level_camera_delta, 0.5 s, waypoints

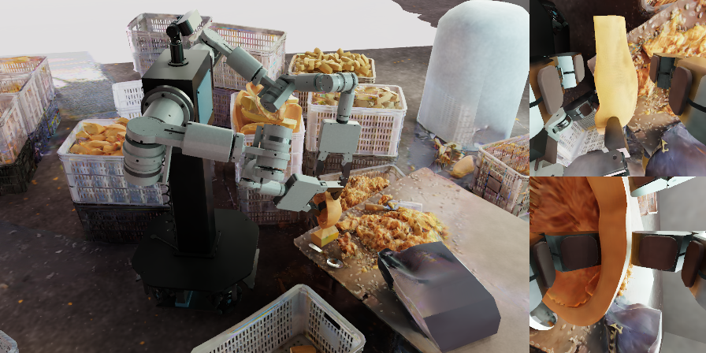R 295 1153 1511, 80 46 39, 52 -85 -5, 4. L 269 1131 1598, -12 99 -10, 99 13 6, 102. Camera 1675, 0 56 83, 100 0 0

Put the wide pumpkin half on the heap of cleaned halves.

R500500500500500500496 L484643486500499500499
